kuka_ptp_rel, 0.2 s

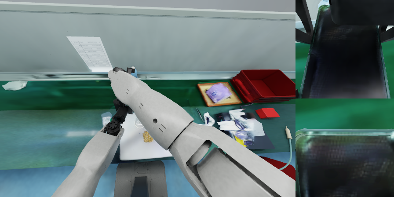R joints -36 -1 52 51 -83 -27 -60, 684 45 130, 39 -11 -91, -25 -97 1, 81. L joints -1 4 -19 -72 6 -4 -4, 610 59 114, 93 -22 -29, -23 -97 1, 89. Torso joints -79. Base. Camera 344 -36 609, 47 -5 -88, -4 -100 4

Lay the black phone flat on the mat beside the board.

R: PTP_REL {A1 0.04, A2 -0.03, A3 -0.03, A4 0.11, A5 -0.02, A6 0.00, A7 0.26}
R: GRIP(65.5)
L: PTP_REL {A1 0.23, A2 0.69, A3 -0.69, A4 0.02, A5 0.15, A6 0.04, A7 -0.08}
L: GRIP(89.3)
